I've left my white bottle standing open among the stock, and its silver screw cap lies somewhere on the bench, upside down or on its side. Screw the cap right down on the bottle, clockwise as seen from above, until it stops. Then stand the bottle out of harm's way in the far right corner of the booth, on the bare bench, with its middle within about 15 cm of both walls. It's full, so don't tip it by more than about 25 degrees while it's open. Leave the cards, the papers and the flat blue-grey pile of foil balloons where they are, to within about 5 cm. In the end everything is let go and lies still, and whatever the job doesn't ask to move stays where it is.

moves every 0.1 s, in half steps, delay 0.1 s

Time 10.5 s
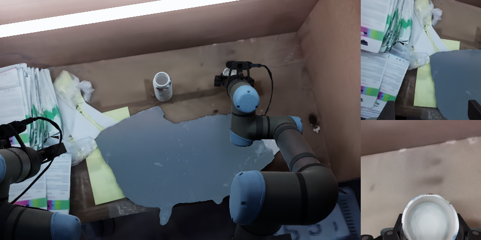C577 R550838375496583556600507497060 L415751290505597525592486536087

R414410459507514579490 L559524552468478477500
R409410457508514581490 L579532573455470469500
R405412455508516585490 L600538593445462460500
R403410454508516585490 L604540594443462460500
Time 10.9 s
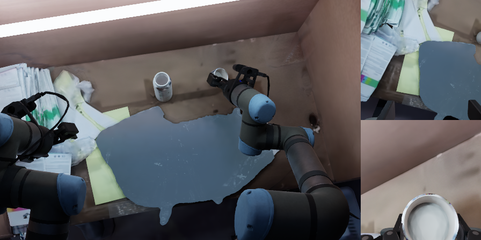C577 R533820366461568562582557489060 L429756302520598502582482555087

R405410455508516585490 L606540594443462460500
R405410455508516585490 L605540596443460460500
R405412453508516585490 L603540596443460460500
R403414452507516587490 L605538598443460460500
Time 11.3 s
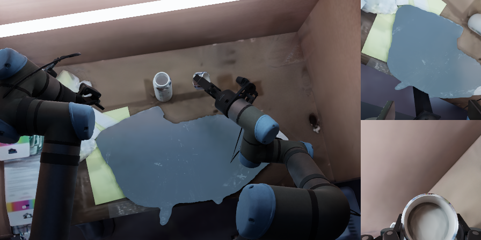C577 R516804358439537570540591487060 L448763319547585477561488578087

R405414453507514587490 L605538598443462458500
R405414455505514587490 L605540598443460458500
R409414455506514583490 L601538596445462460500
R413418456506514581490 L598534593446464463500
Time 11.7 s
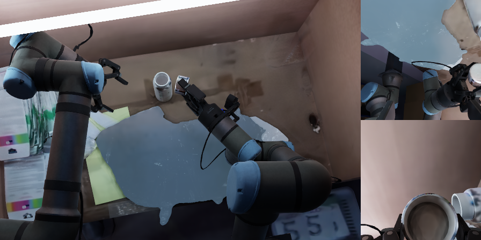C577 R501790351435503576493599489060 L464769335570563466541503591087

R435436467506512562490 L575526572459472471500
R452454476503508545490 L555520552469480480500
R478478489500504520490 L526510522485492491500
R489490494500500508490 L513506509493498496500
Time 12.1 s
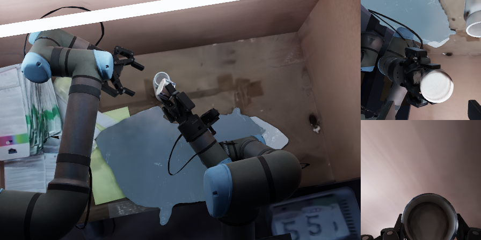C577 R489779345444478580455589494060 L477773348585540467527521594087

hold
hold
hold
hold
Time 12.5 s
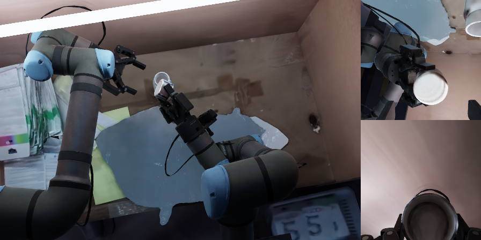C577 R489779345444478580455589494060 L478773348585540466527521594087

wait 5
L511506496
L524510493
L548520485
L562524478
L566526476
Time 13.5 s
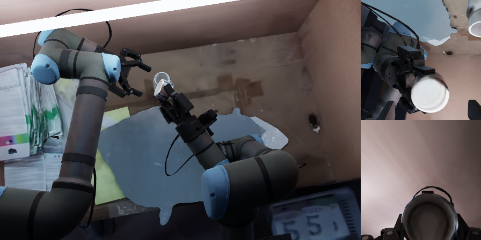C577 R489779345444478580455589494060 L485777346585540466527521594087

L557524479
L537514487
L523508488
L509500496
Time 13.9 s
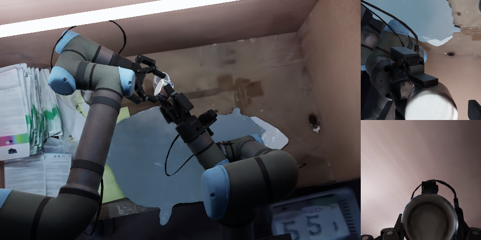C577 R489779345444478580455589494060 L493781343585540466527521594087

L505498497
L500496500502500498460
L500496500502500498460
L500496500500500498460
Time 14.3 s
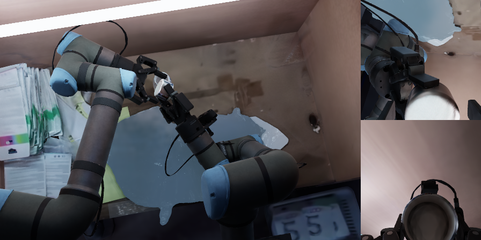C577 R489779345444478580455589494060 L493781342585540466528520594071

L498498500500498500460
L498500500500498500460
L498500500500500500460
L498500500500500500460
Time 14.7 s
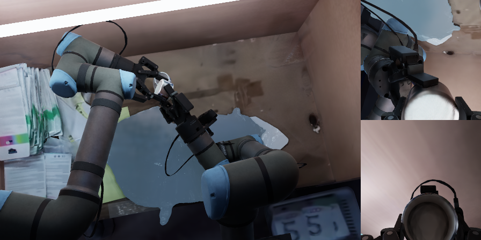C577 R489779345444477580455589494060 L493780343586540467527520594061

hold
R502504502
hold
hold
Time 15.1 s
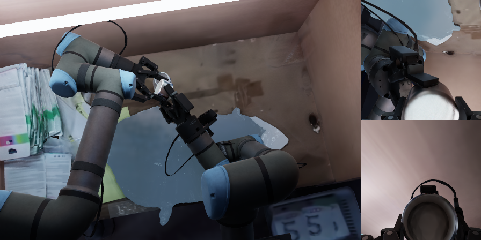C577 R489779345444477580455589494060 L493780342585540467527520594061

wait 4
R502502502500500500528
R502502502500500500528
R511506494500500500528 L498500500
R519510485500500500521 L496498501
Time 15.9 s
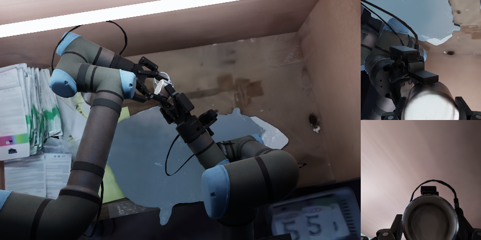C577 R490779345444477580455589494080 L493780342585540467527520594061

R534520472503500495508 L491496506499498504490
R544528466506498491500 L485496511500496510490
R540536475516496471500 L486504522502486529490
R529538487525492456500 L490514529503478545490
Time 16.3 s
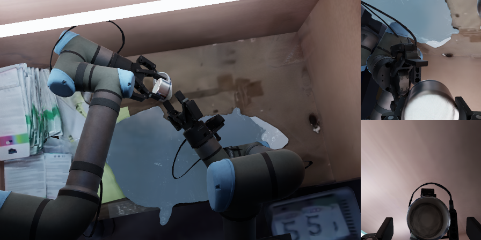C577 R497783340442478578461592497088 L491780344584546469523522595061

R516540503537490438500 L495522536504470562490
R511540506540488434500 L499526536503468568490
R506542511542488431500 L498528538504466572490
R508542512540488431500 L500528539504464572490
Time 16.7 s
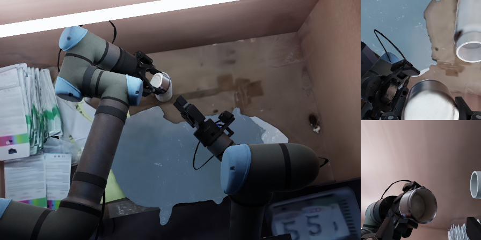C577 R499790341430486570500598519088 L490785351562577485494524597061

R508540512542488431500 L500524541504464570490
R510538512542488431500 L498524538504464570490
R508538510542488431500 L497524536505468568490
R510540512542488431500 L499532535503468568490
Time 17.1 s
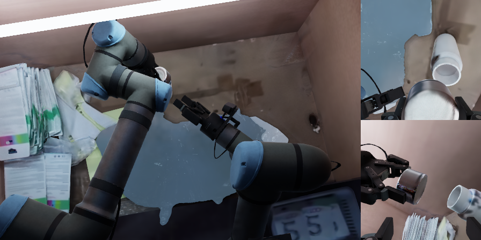C577 R501798343422502563537581544088 L489790358524597497464511593061

R508540510542488431500 L501538527502478549490
R510540512542488431500 L501544516502484533490
R508538510542488431500 L501540506500494512490
R510540512542488431500 L504532503
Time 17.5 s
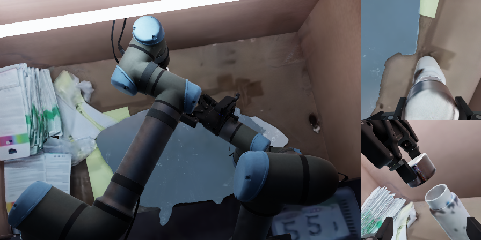C577 R503806345423520560562545565088 L489796361500600500452500588061

R504542513539488436500 L504518501
R501546516536490440500 L500510500
R483554523524492460500 L500504500
R471560531515494474500
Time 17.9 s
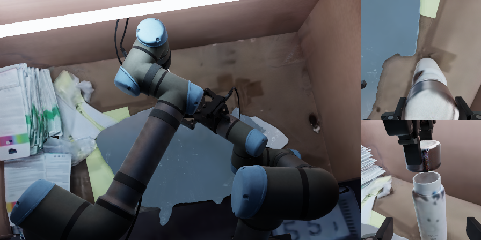C577 R504813348428533561567508574088 L489798361500600500452500588061

R467552530506498491500
R475538522
R486518509
R493508503
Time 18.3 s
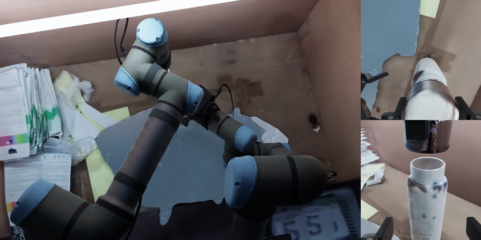C577 R499822353430536562566500575088 L489799361500600500452500588061

hold
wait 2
R488504508
R480510516
R460522535
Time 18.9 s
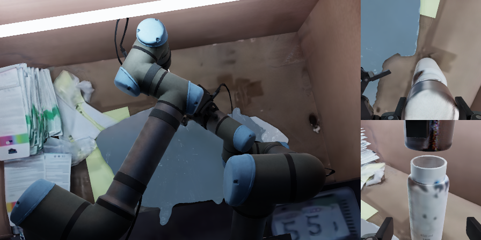C577 R497823354430536562566500575088 L489799361500600500452500588061

R451528543
R446530546
R453526542
R470520529
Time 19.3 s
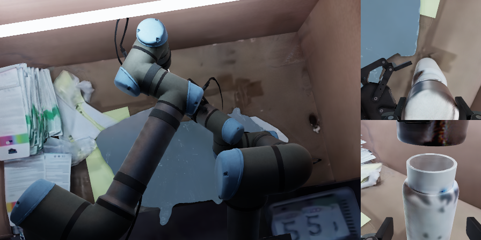C577 R489827362430536562566499575088 L489799361500600500452500588061

R480512518
R493506505 L500504500
R495502503 L500508502
R500502500498500500460 L500510502
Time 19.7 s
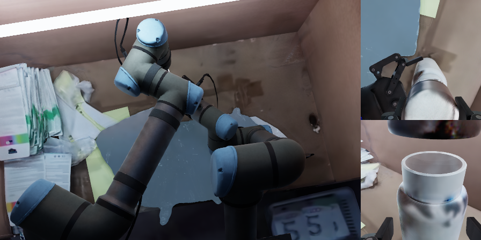C577 R486829364430536562566499575088 L489799361500600500452500588061

R500502498498500500460 L500508502
R500500498500500500460 L500506500
R500498498500500500460
R500498500500500500460
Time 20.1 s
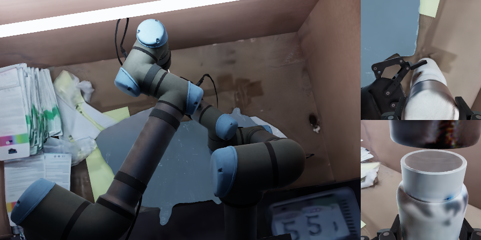C577 R486829364430536562566500575066 L489800362500600500452500588061

R500500500500500500460
R500498500500500500460
hold
hold
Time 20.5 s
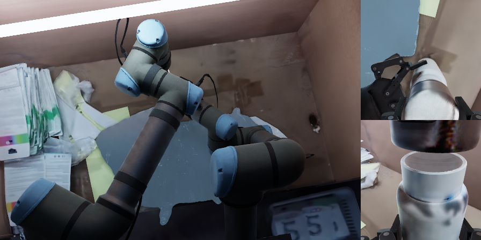C577 R486829364430536561566500575066 L489801362500600500452500588061

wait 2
L500504500
L500508502
L500516502
L500520502
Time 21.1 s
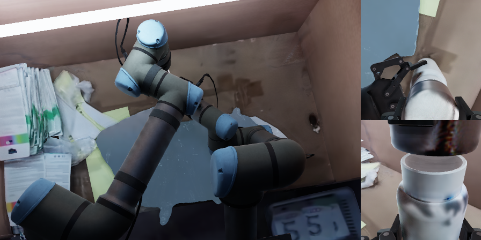C577 R486829364430536561566500575066 L489802362500600500452500588061

L500524500
L500522500
L500524500
L500524500
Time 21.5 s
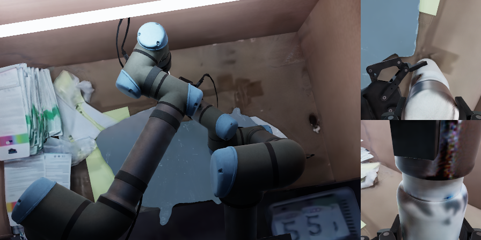C577 R486829364430536561566500575066 L489805362500600500452501588061

L500522500
L498518500
L500512500500504500490
L498512500500506500490
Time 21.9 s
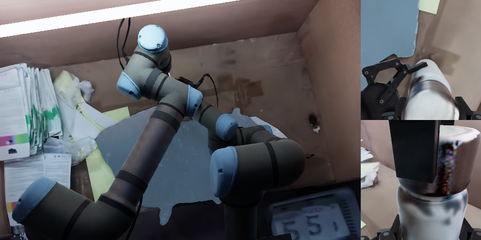C577 R486829364430537561566500575066 L489808362501600500452500588061

L498512500500524502490
L498510500500538502490
L498510502500564502490
L498510502500576502490
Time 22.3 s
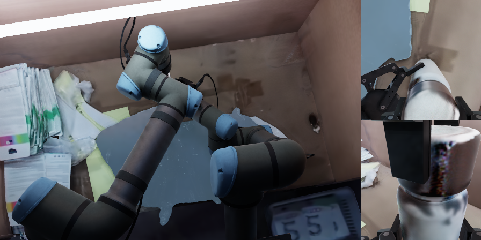C577 R486829364430537562566500575066 L489808362500600501472500596061

L498510502498590502490
L497508504500592502490
L499508504498594502490
L499504504500594500490
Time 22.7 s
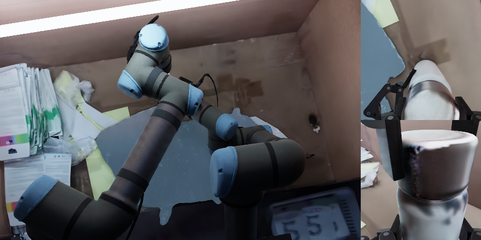C577 R486829364430536562566500575066 L489810362500600500529500596061

L501500504500594500490
L501498504502594498490
L503498505500594500490
L504498503500594500490
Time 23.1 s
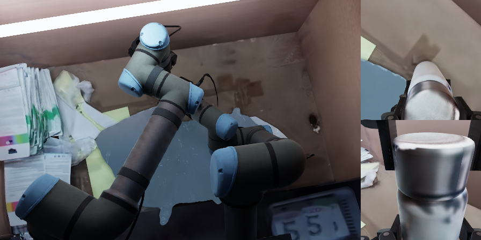C577 R486829364430536562566500575066 L489810363500600500573500569061

L504498503500588500490
L504498501502582500490
L504498501500564500490
L504500501500552500490
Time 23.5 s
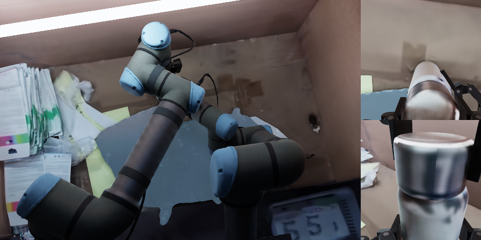C577 R486829364430536562566500575066 L489810363500600500599500516061

L502498502500526500490
L502500502502512500490
hold
hold
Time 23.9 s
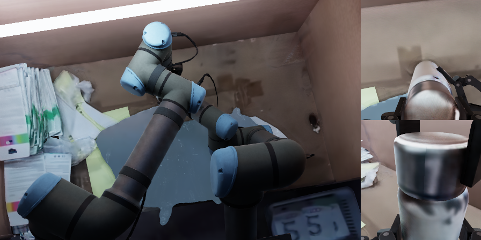C577 R486829364430537562566500575066 L489810363500600500600500504061

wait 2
L500498500
L500498498
L500498498500512500490
L501498496500526500490
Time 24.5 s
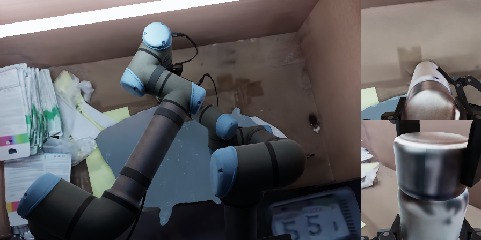C577 R486829364430536562566500575066 L489810363500600500600500503061

L503498496500552500490
L502500498500568500490
L502500498500578500490
L502500498500578500490
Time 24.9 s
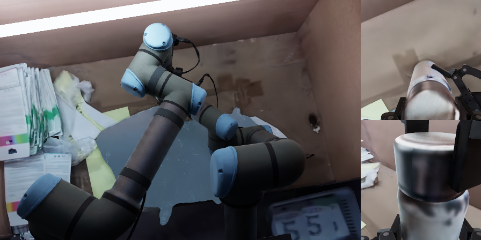C577 R486829364430536561566500575066 L489810362500600500594500466061

L502500498500564500490
L502498498500552500490
L502498498500526500490
L502498498500512500490
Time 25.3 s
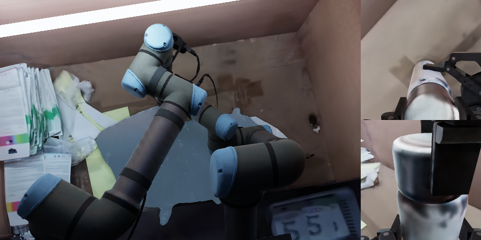C577 R486829364430536561566500575066 L489810363500600500577500436061

hold
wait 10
L500498498500510500490
L500498498500518500490
L500498498500538500490
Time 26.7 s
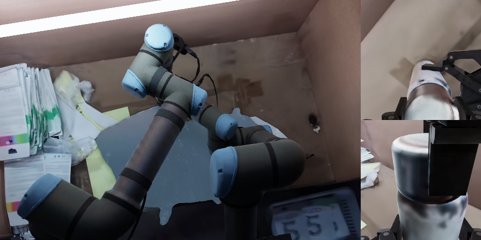C577 R486829364430536561566500575066 L490810362500600499574500433061

L502498498500550500490
L502498498502548500490
L502498498502536500490
L500498500500516500490
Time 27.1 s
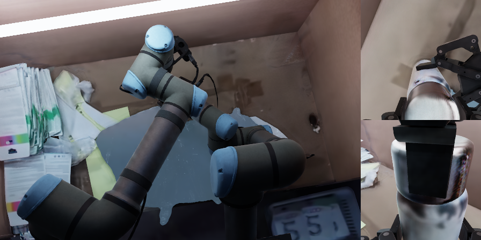C577 R486829364430536562566500575066 L490810362500600500554500416061

L500498500500508500490
hold
hold
hold
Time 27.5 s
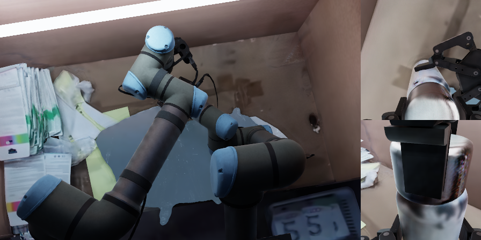C577 R486829364430536561566500575066 L490810362500600500551500414060

hold
L500498500500500500518
L500498500500500500518
L500484500500500500518
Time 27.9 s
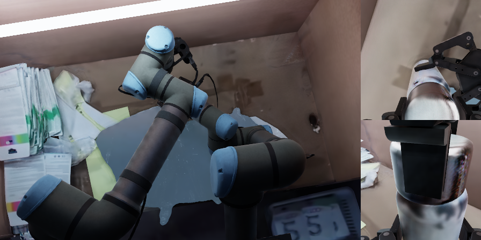C577 R486829364430536561566500575066 L490810362500600500551500414064

L500472502500500500514
L495444495
L490426488
R500494500 L468408465500500500509
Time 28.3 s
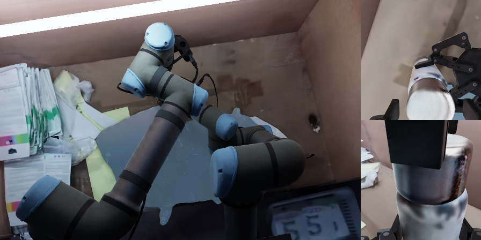C577 R486829364430536561566500575066 L489802361499600500551500414078

R500486500 L451408447500500500508
R513472505500504500490 L435410428500500500508
R525462507502508500490 L434416424
R558460518502518500490 L445436440
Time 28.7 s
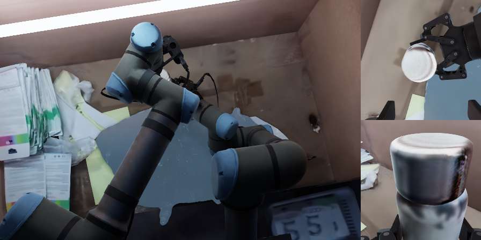C577 R488825364431537563568500574066 L480785350500600500550500414087

R579466524502524500490 L460456457
R615478537500536500490 L481482482
R631488540500542500490 L492494490
R644496543500546500490
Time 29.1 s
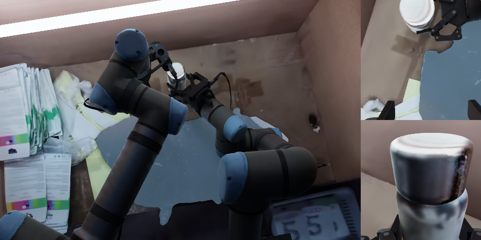C577 R506822370445537575581500559066 L475779345500600500550500414087

R644496543502546500490
R646496543502546500490
R646496543502546500490
R646500543500546500490
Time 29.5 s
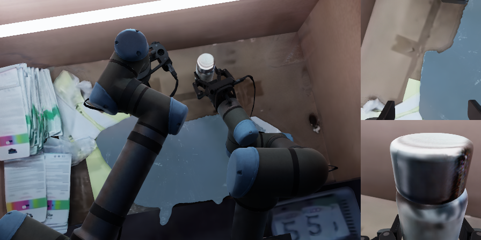C577 R532821378469536588594500533066 L475779345500600500550500414087

R644500543500546500490
R644498543502546500490
R647498541502546500490
R647498541502546500490
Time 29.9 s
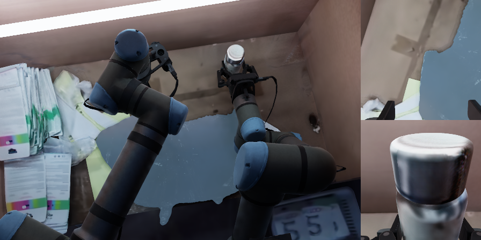C577 R558822385495536593600500505066 L475779345500600500550500414087

R647500541500548502490
R645500541500546502490
R645500541500546500490
R633504539500542500490
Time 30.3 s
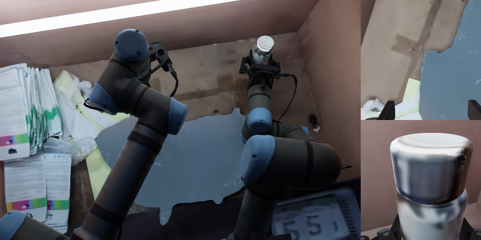C577 R584822393522536590597500476066 L475780345500600500551500414087

R620510534500538500490
R587520525500528500490
R564526517500520500490
R529528508502510500490
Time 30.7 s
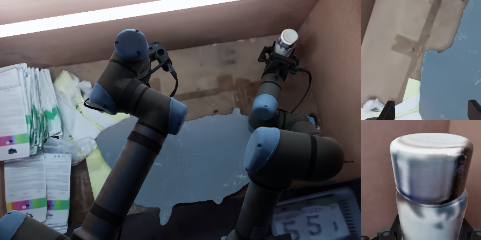C577 R602825398540536584591500458066 L475780345500600500551500414087

R514526503
R502516502
R502508502
hold
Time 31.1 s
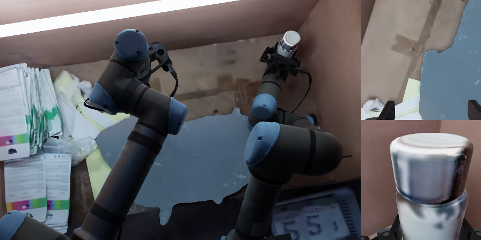C577 R603829398541536584590500456066 L475780345500600500551500414087

hold
hold
hold
R500498500500500500522
R500500500500500500522
